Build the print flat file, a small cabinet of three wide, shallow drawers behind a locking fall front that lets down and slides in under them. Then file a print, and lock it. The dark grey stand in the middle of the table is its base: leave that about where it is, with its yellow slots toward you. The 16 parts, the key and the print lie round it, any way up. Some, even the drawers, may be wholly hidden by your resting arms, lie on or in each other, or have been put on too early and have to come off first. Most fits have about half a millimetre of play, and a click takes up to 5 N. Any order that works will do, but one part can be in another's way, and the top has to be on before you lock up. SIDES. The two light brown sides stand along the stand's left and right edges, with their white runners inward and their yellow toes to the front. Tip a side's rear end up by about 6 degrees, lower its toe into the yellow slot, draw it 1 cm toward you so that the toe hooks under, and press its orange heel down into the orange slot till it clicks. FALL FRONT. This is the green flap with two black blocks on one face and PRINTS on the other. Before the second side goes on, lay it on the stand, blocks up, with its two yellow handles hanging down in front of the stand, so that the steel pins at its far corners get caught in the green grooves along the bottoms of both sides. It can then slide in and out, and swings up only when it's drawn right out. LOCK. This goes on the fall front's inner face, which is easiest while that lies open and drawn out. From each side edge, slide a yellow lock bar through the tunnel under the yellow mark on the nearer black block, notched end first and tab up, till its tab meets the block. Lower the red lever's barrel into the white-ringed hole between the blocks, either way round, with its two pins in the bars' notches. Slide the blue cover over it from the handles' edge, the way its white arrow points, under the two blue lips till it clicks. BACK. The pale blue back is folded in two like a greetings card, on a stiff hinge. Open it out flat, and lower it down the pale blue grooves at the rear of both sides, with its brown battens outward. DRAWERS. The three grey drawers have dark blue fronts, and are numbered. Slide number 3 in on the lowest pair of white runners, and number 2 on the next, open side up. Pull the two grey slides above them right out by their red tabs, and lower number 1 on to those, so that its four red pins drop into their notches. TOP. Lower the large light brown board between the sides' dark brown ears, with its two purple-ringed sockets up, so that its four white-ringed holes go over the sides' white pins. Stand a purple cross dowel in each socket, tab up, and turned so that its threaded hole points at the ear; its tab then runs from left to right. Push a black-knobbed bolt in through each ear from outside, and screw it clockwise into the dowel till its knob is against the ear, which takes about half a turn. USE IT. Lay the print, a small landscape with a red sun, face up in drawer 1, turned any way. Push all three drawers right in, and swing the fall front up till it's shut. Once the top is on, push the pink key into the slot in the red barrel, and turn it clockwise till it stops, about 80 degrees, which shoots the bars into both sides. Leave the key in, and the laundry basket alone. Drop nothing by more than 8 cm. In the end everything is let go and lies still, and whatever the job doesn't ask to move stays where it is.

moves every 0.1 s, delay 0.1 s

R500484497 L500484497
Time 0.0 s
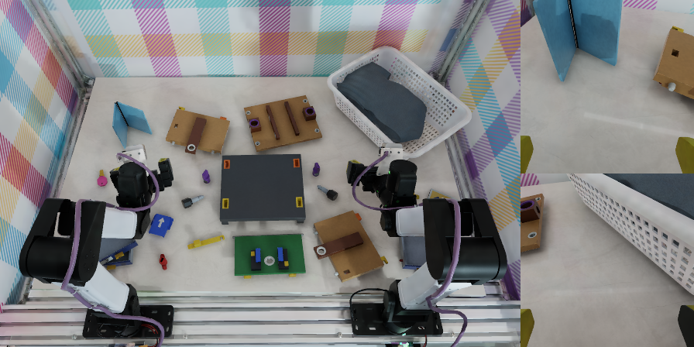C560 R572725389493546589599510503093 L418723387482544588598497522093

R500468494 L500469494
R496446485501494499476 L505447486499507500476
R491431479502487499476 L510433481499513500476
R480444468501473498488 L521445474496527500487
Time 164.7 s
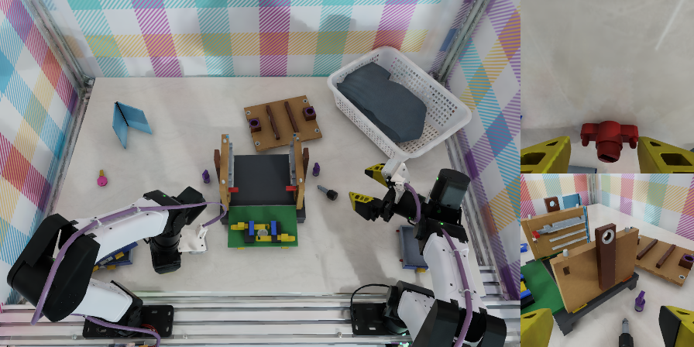C560 R552696358422521558560500580068 L438738328474597497528504404043

L498498492496500501500
L497498492497500501500
L497498493497500501460
L497498493497500501460
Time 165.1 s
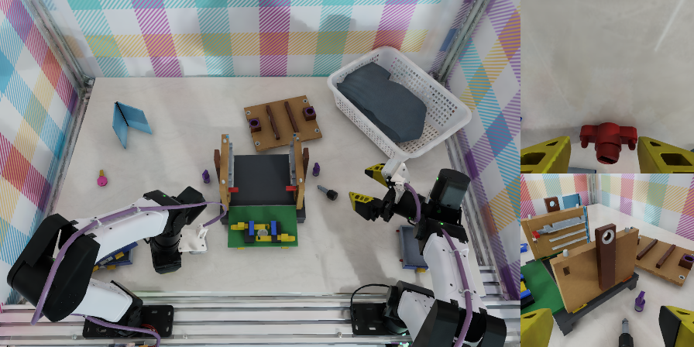C560 R552696358422521558560500580068 L438738327475597496529503404024

L496499494497500502476
L496501494497500502487
L497500495498500502487
L498500497499500501487
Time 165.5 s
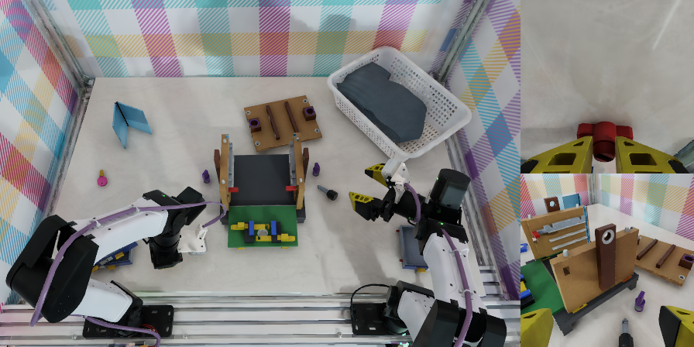C560 R552696358422521558560500580068 L437737326474597495529502404014

L499500498
L499500500
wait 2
L500500501500500500530
L500500501500500500530
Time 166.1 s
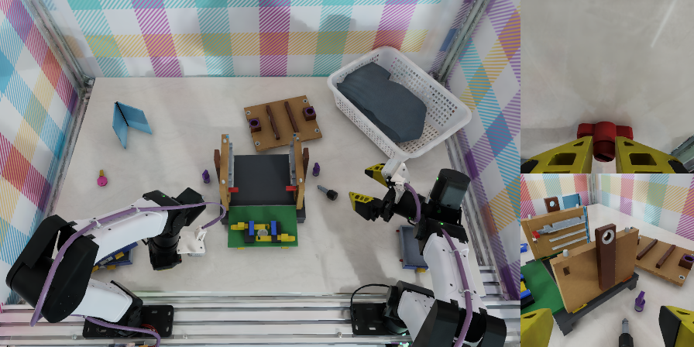C560 R552696358422521559560500580068 L437737326474596494529502404020

L500500501500500500523
hold
hold
hold
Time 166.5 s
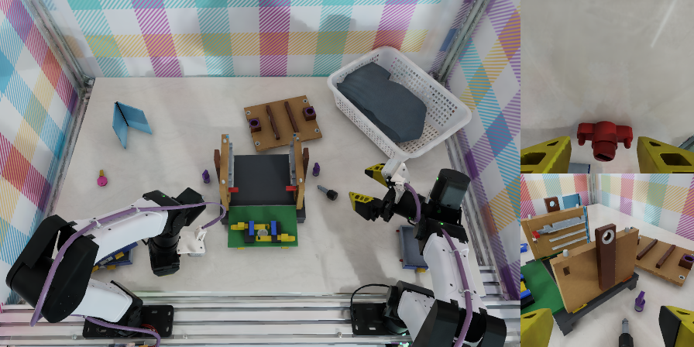C560 R552696358422521559560500580068 L437737326474596494529502404042

hold
L504487501
L507475502
L510467503
L511464505503499499500
L507474501502498499500
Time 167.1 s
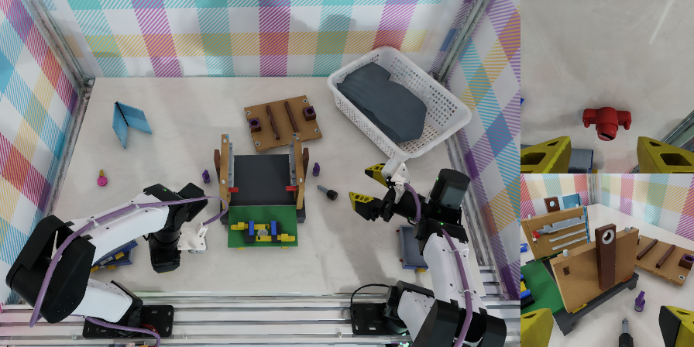C560 R552696358422521559560500580068 L439731327473596493528501404043

L503483499
L502490498
L503492500502498498500
L505493503503499498500
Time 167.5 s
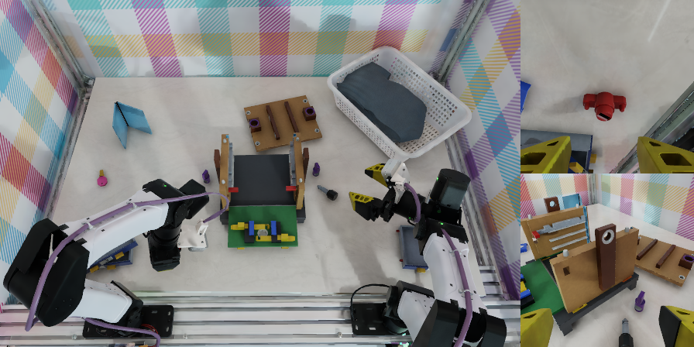C560 R552696358422521559560500580068 L438728326472595491528500404043

L506493504504499497500
L505494504504499498500
L504496503503499498500
L502498501
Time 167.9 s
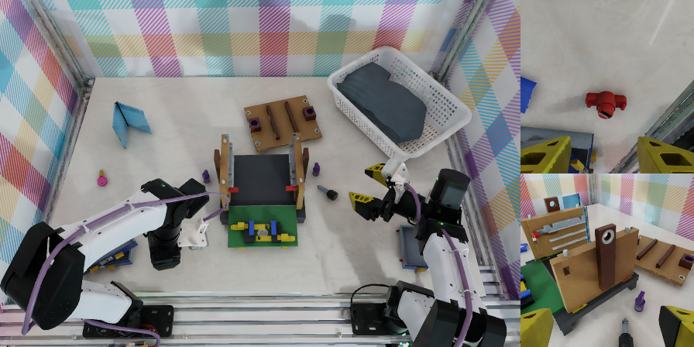C560 R552696358422521559560500580068 L440727327473596494529502404043

hold
hold
hold
L498506500499503499518
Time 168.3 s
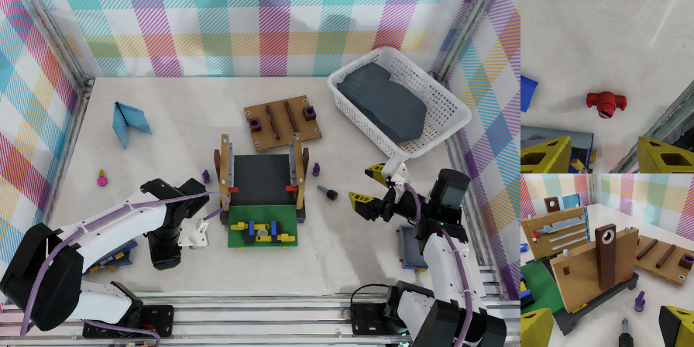C560 R552696358422521559560500580068 L440727327474596494530502405043

L496513499499506499518
L494520499498509498510
L492526499499510498500
L495521502500508498500
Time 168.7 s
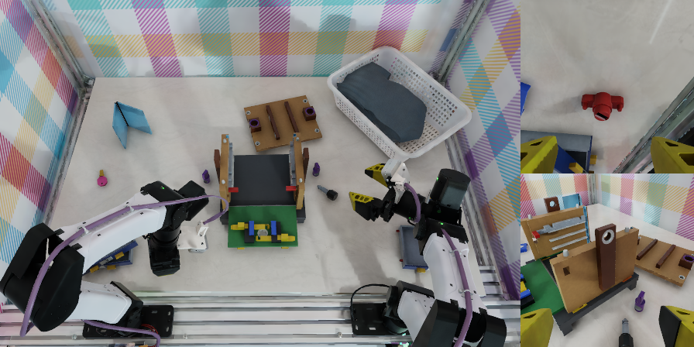C560 R552696358422521559560500580068 L438730325473596492525499403061

L497520505502506498500
L498520506502504498500
L496522504502503498500
L496520504
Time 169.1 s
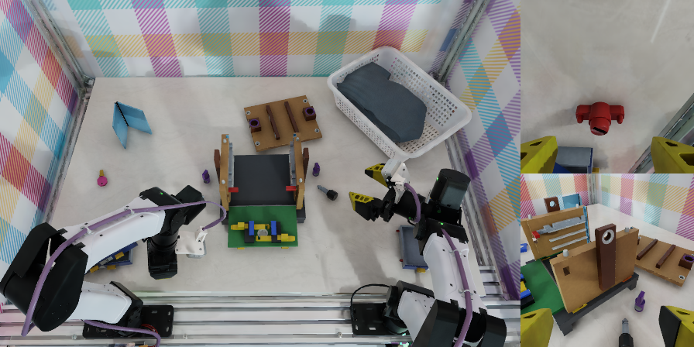C560 R552696358422521559560500580068 L437733325474596494521499402061

L497519504
L497518504
L496519503
L495519502
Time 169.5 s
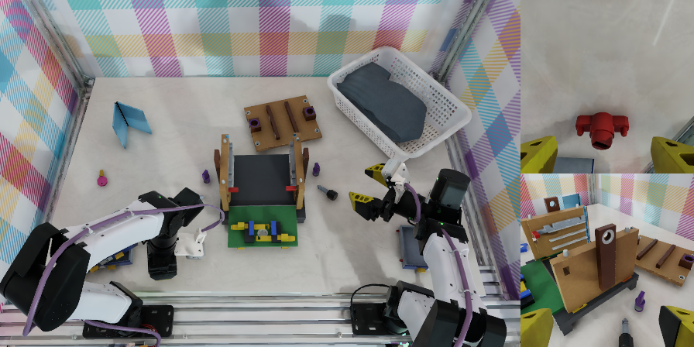C560 R552696358422521559560500580068 L437736325476597495521500402061

L496517502
L496514502
L497512501
L496511500
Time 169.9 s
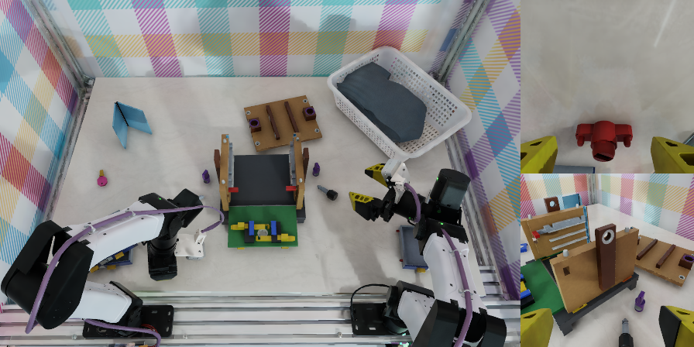C560 R552696358422521559560500580068 L437738326476597496521501402061

L496511500
L496511500
L497509500
L498505501
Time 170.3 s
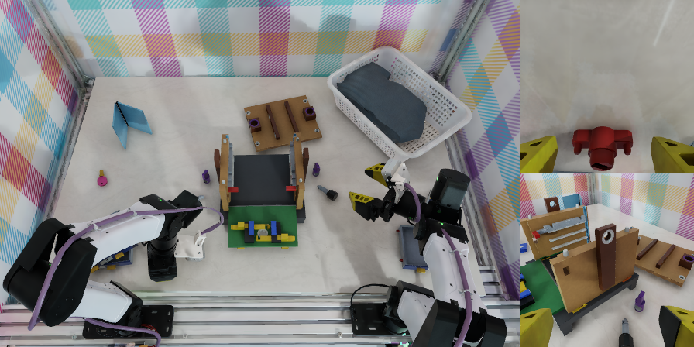C560 R552696358422521559560500580068 L436740325475597495520500402061

L499502502
hold
hold
hold
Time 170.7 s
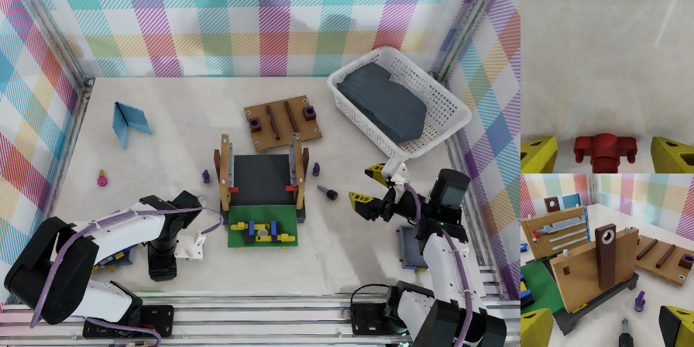C560 R552696358422521559560500580068 L436740326476597496519500402061

hold
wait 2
L499500499500500501460
L499500499500500501460
L499500499500500501460
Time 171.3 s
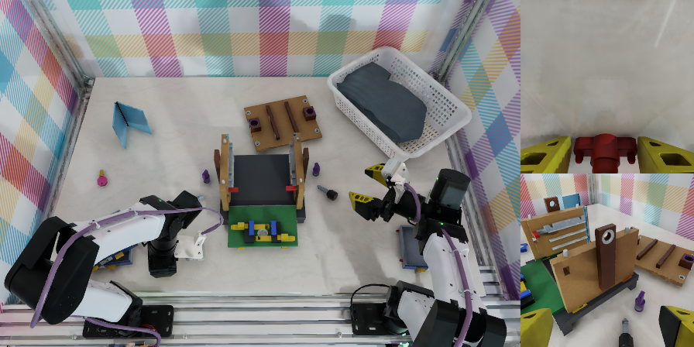C560 R552696358422521559560500580068 L436740326476597495519500402039

L499499499500500501462
L499499500500500501462
L499499500500500501462
hold
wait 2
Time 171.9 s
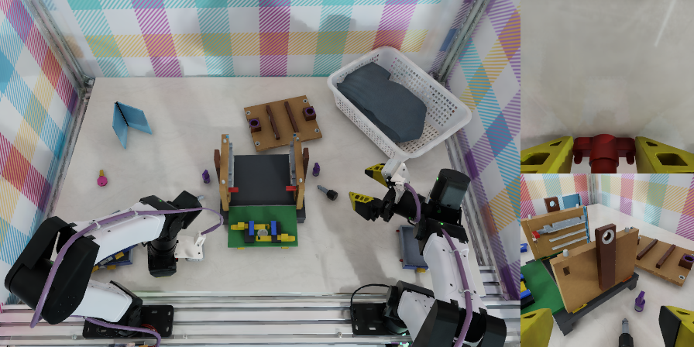C560 R552696358422521559560500580068 L436741326476597495519500402039

hold
R485491499494495504470 L500491499
R470482498488489509470 L499482499
R450469497479482513485 L501471500501499498490
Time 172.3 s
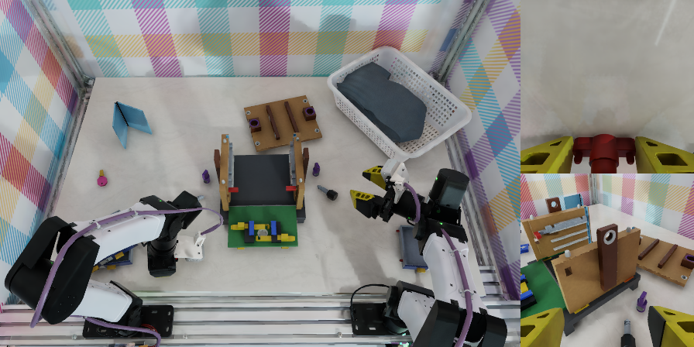C560 R548695357418521554556504583039 L435740325474596494519499402039

R441459499473478515500 L505461504503498496490
R436456499467476515500 L516451509510496485490
R435458497462476513500 L524446511515494476490
R435458495459475510500 L532440512519493467490
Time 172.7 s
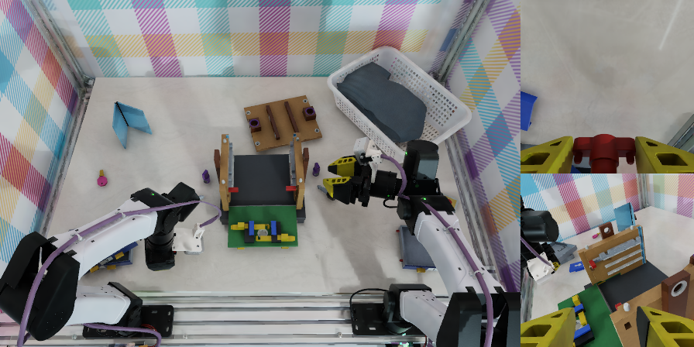C560 R527682356405519524529531590039 L438728329483599505521508403039

R434457493458474508500 L539437513520494461490
R434457493457474504500 L544436515520497458490
R435459491456473501500 L547434517521499456490
R440463491459475497500 L551430520523502455490
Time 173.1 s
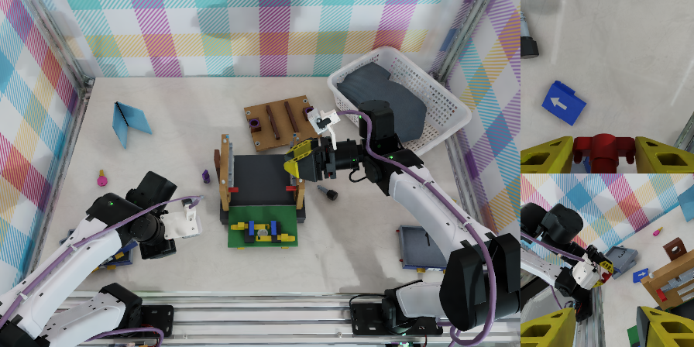C560 R504668355402516490502563577039 L446710332516595525532519407039

R446468489462476495500 L555424524527505454490
R458482487471483495500 L558416530531509453490
R467494485479489496500 L559409532535511452490
R482502488485495496500 L558403533538514453490
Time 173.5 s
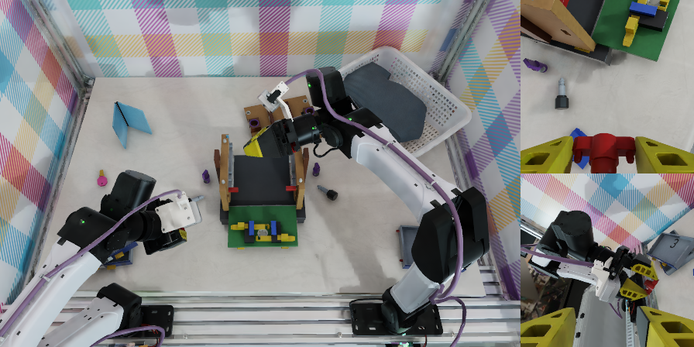C560 R488659351407514467492582557039 L457695337548577542538525411039

R490501496492497499500 L558399530540516454490
R496503502495499500500 L552405525538518459490
R497504503 L547408521537518463490
R497504502 L539415514535517469490
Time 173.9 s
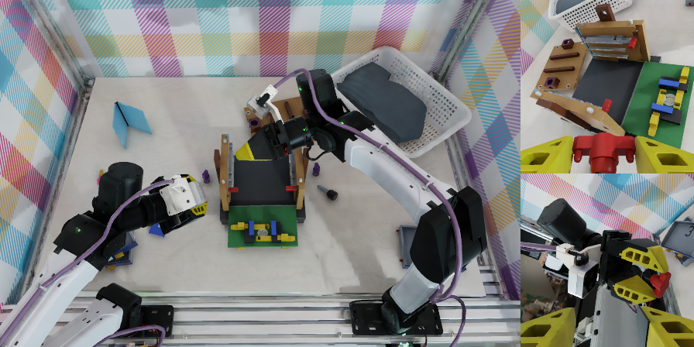C560 R486659350407513465493586551039 L470677345573543553539537416039

R497503502 L532424509531515474490
R498503502 L522441503524512481490
R498504501 L515452498519509486490
R499504500 L510462495515508489490
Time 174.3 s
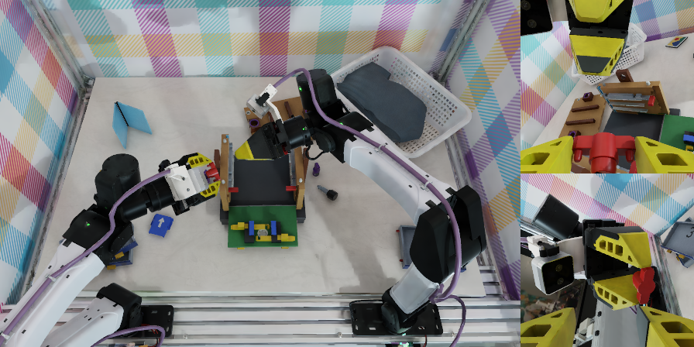C560 R486659350407512464491586551039 L476666349582523553540544419039

R499503500 L508468494513507491490
L507471493511506492490
L506473494511506493490
L505475495510505493490
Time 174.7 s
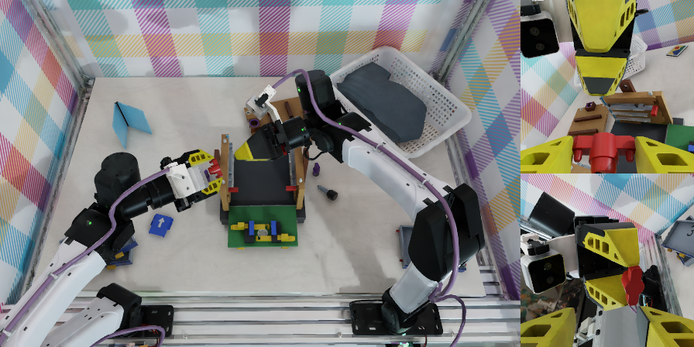C560 R486660350407512464491586550039 L477664349584519551539545420039

L503478496509503494490
L502483497507501496490
L500487498505500497490
L500492499504500498490
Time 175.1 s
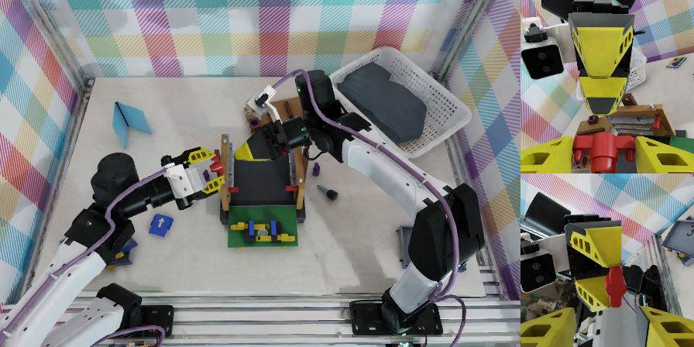C560 R486660350408512464491586550039 L478659348586512549538548421039

L499496501
hold
L499502501
L499502501
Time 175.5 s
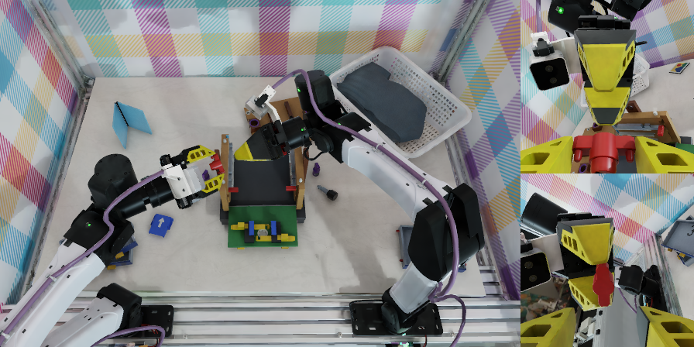C560 R486660350408512464491586550039 L478658348587510549538550422039

L499502501
L499502501
L499502501
L499502501
L500502500
hold
R494500497501500500500
R489501494 L499501501
R486501494502499500500
R487502497
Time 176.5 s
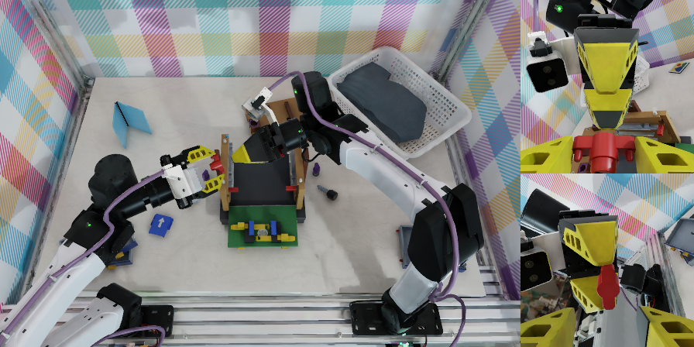C560 R483660347409511461489586550039 L478658348586510549538550422039

R491501502502503499500
R491500504502504499500
R491500504502504499500
R490500504502504500500
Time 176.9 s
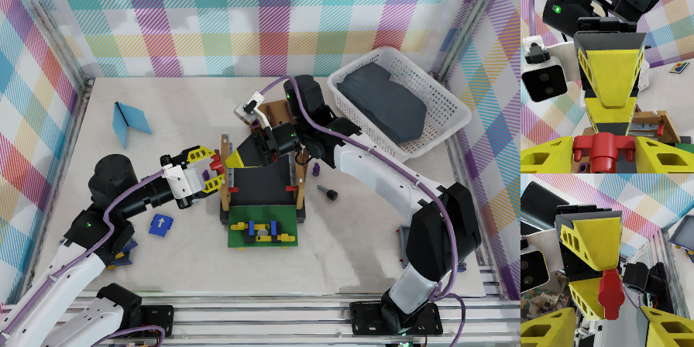C560 R481660346409512460489586550039 L478658348586510549538550422039

R489501504501504500500
R491501504501504500500
R493502505501504499500
R496501507501504499500
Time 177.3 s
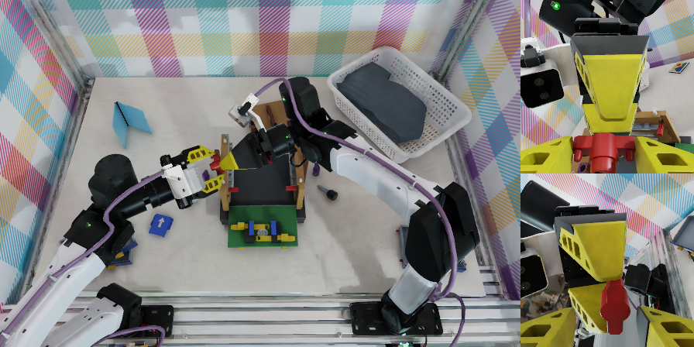C560 R479660345409511459488586550039 L478658348586510549538550422039

R497501507501505499500
R497501507501504499500
R498500507502504499500
R498500505502503500500
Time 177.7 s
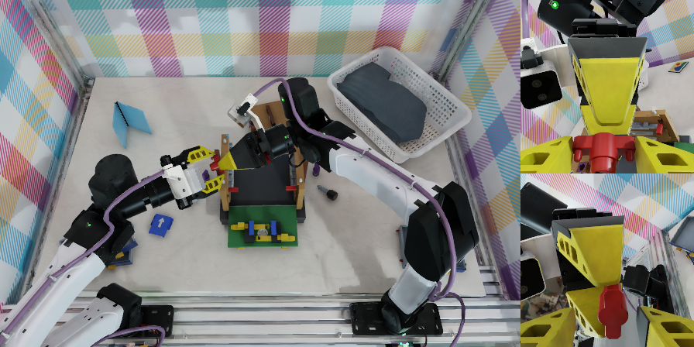C560 R478660345409512461489586550039 L478658347586511549538549422039

R499499504
R499498503
hold
hold
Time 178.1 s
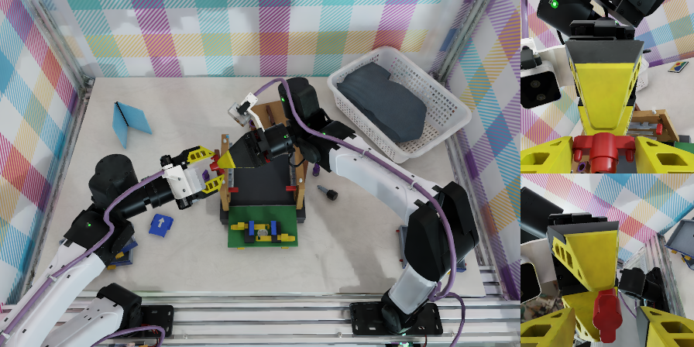C560 R478661346408513463491585551039 L478659347586511549538549422039

hold
hold
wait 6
R500498500500500500461
R500499500500500500461
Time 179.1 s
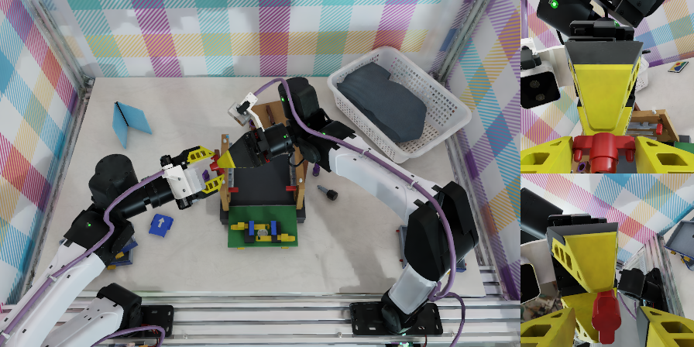C560 R478661347408513463491585552017 L478658347587511549538550422039

R501499499500500500484
R501499499500500500483
R501499499500500500483
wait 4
L500500500499500500514
L500500500499500500513
L500500500500500501512
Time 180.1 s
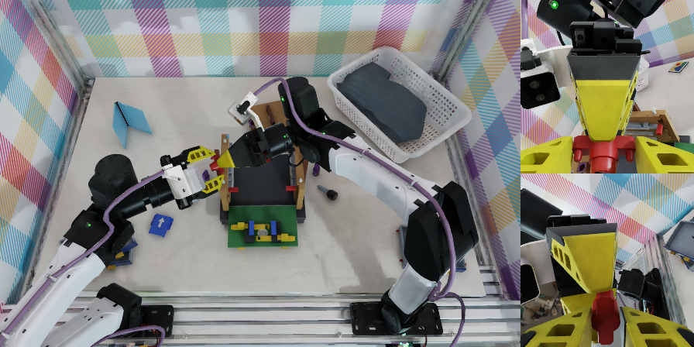C560 R478661347408513463491585552017 L478658347586511549538549422050

hold
hold
L500498501
L492497496
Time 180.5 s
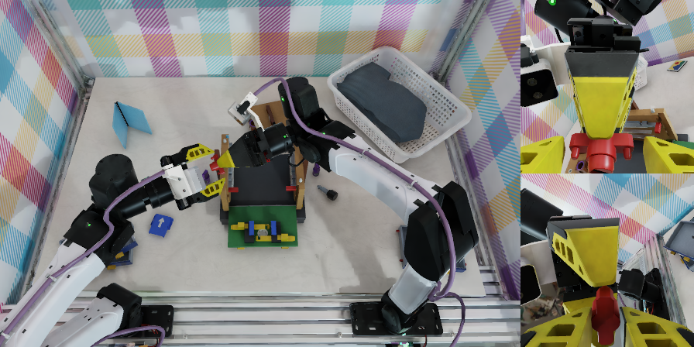C560 R478661347408513463491585552017 L478659347586512549538549422051

L486498493
L482498490
L485499488
L491503488498504500500
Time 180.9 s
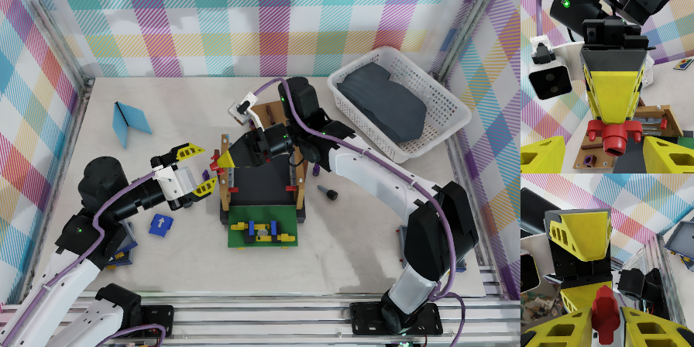C560 R478661347408513463491585552017 L473656346585510553541551424051

L494505489497504500500
L495505490498504500500
L494505490498504500500
L494504490499504500500
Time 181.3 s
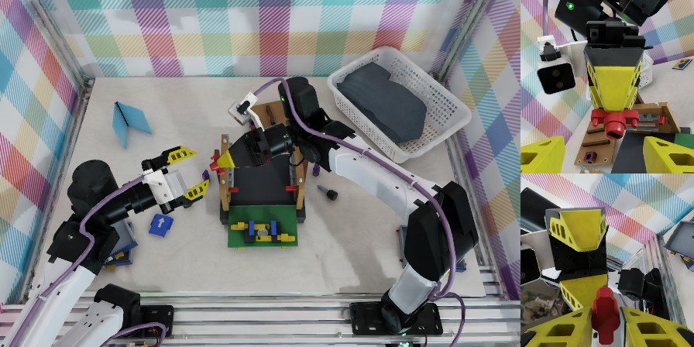C560 R478661347408513463491585552017 L470656344585510552541550424051

L495505491498504501500
L498506492498504501500
L501506494498504501500
L502504495499503500500
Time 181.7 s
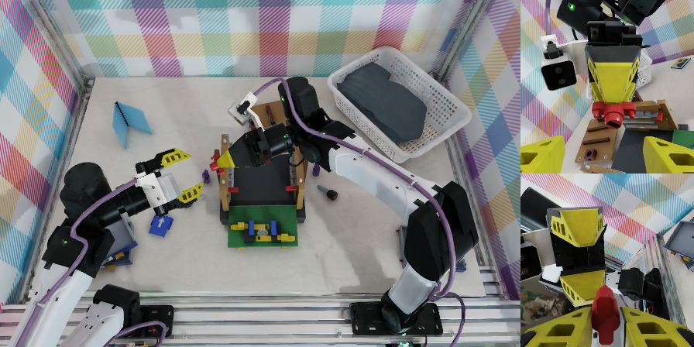C560 R478661347408513463491585552017 L468656343585510551540550423051

L501503496
L501503496
L502503496
L501504497
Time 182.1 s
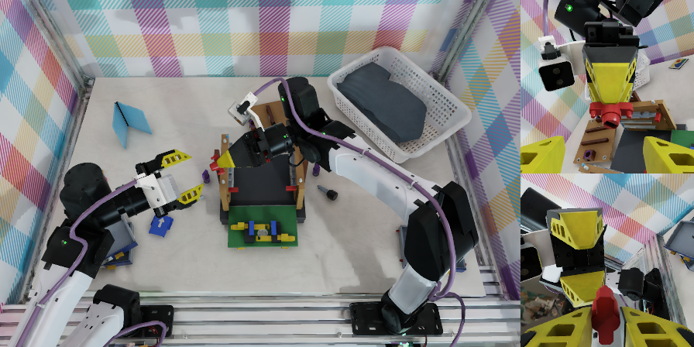C560 R478661347408513463491585552017 L469656342586510550539550423051

L501504498
L500504499
L500505500
L500505501
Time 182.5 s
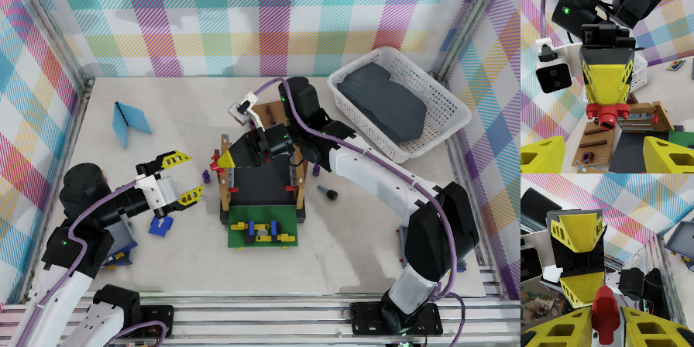C560 R478660347408513463491585552017 L469656342586510549538550423051

L500505501
L500504501
L500502500
hold
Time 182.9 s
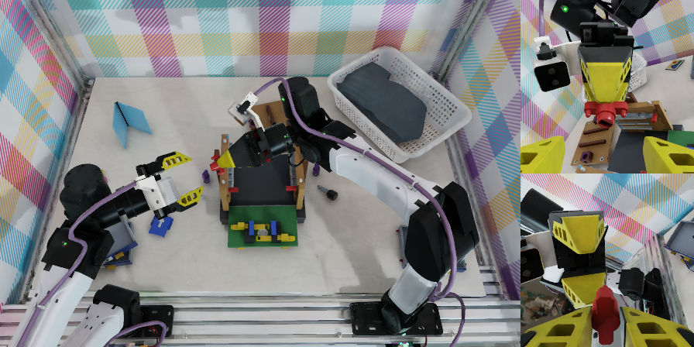C560 R478660347408513463491585552017 L469657342586510549538550422051

hold
hold
hold
hold
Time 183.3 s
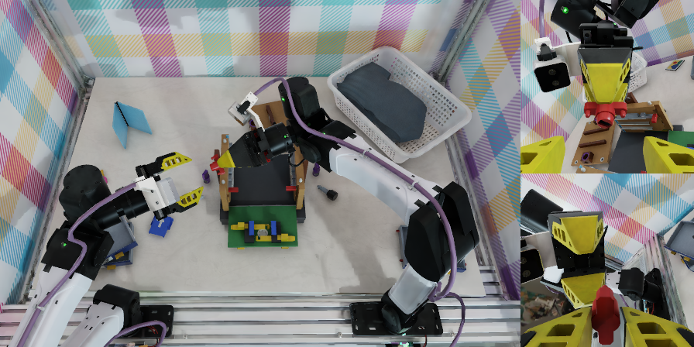C560 R478660347408513463491585552017 L469656341586510549538550423051

R503509499493504493490 L491514506494498498518
R506518497486509486490 L482528512489496496518
R510529497479515477490 L471544518483493493510
R512539497473519470490 L467546517481493490500
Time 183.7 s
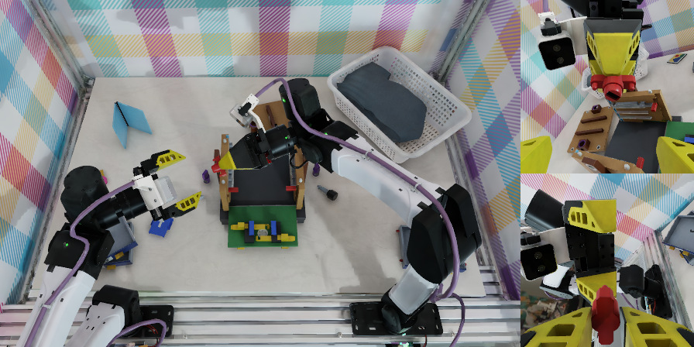C560 R480662345407517466500589545017 L463667346583515554545540420068

R512547498471522465490 L466544517481494488500
R513554497469524461490 L466543517481495487500
R514557496470525459490 L470540517483496488500
R517556496472526458490 L474536515485497489500
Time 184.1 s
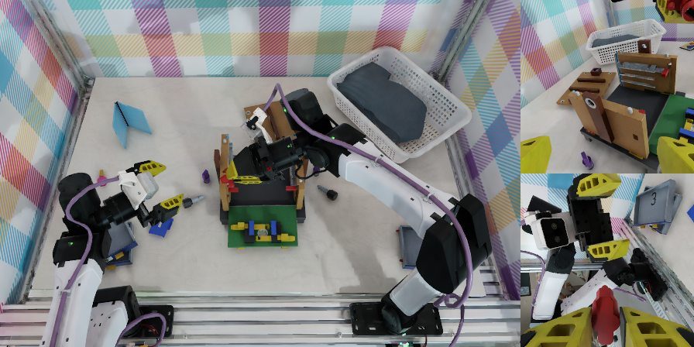C560 R483673344411540477537591516017 L449686352576521561559513421069

R519553496476527458490 L481524511490499491500
R519549497479528457490 L486516509494500493500
R520547499483529457490 L493506504499502496500
R521550500485529455490 L499499501502503498500
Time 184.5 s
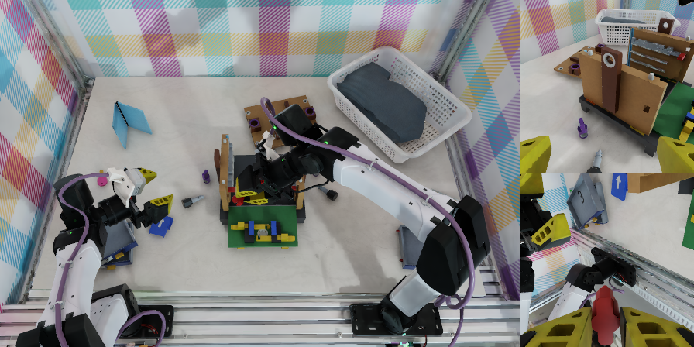C560 R488685340428568485569571487017 L442695356575525561564496423069

R523558501488530453490 L501494500504503499500
R525563501490530451490 L502495500504503499500
R527562501494530451490 L501495501504503499500
R528557502499529452490 L501495501504503499500
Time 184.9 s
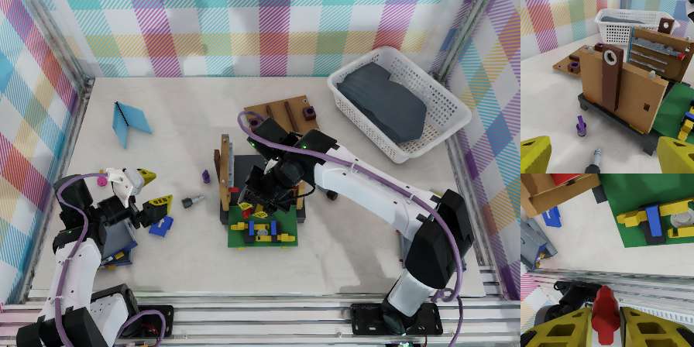C560 R492699338458590491586536463017 L443695356576523560563496422069

R527549503503525458490 L501496501503502500500
R527543503505521463490 L500498501
R523535505505515472490 L500498500
R519530506504511479490
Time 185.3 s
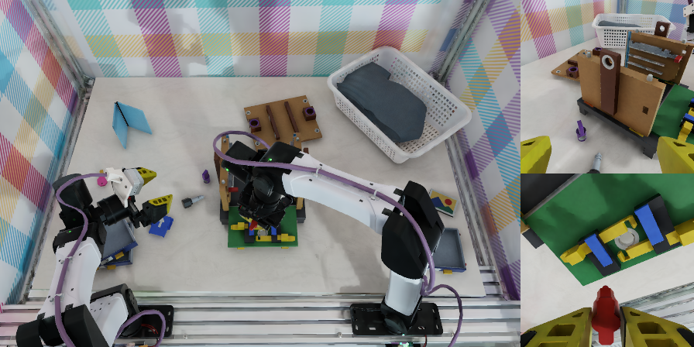C560 R496711337487599498585510448017 L443694356577522559561498421069

R514527506503508485490
R512528504502505488490
R511532502500503490490
R509536502500502490490
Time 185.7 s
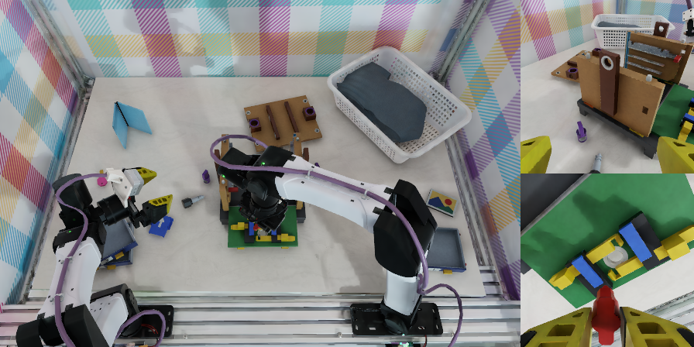C560 R498714338493600500583506444017 L443694356578521559561499421069

R506536503500502492490
R505535504501502493490
R505530504501502493490
R505524504501502493490
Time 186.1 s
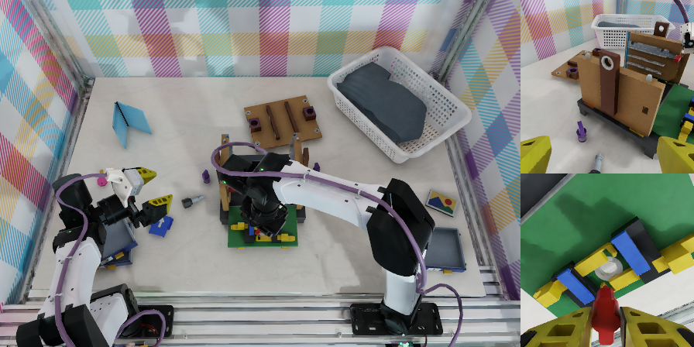C560 R498719338494600500583505444017 L443694356577521559561499421069

R505520504501502493490
R506519503501502493490
R507519502500502492490
R508519502500502492490
